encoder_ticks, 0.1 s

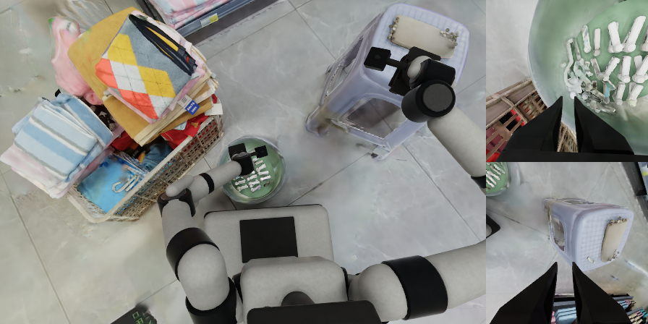R joints -72 74 -48 -121 -7 65 -81, 455 -328 607, 31 -18 -94, 82 -46 35, 23. L joints -35 20 -78 -75 8 52 -11, 417 83 107, 28 4 -96, -94 -18 -29, 18. Camera 137 86 1249, 22 -2 -98, -8 -100 0
1229,2889,1501,668,1964,2791,1131,23,1645,2275,1164,1196,2136,2645,1928,18

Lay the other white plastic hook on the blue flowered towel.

1221,2882,1494,666,1959,2802,1121,24,1651,2261,1167,1219,2128,2635,1919,17
